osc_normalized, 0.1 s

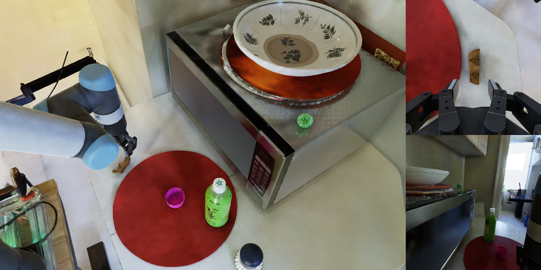R 354 233 89, -1 -1 -100, -53 85 0, 45. Camera 321 -359 850, 29 54 -79, 88 -47 0

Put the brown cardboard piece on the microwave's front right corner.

[-0.013, -0.006, -0.049, -0.002, -0.009, 0.013, -0.06]
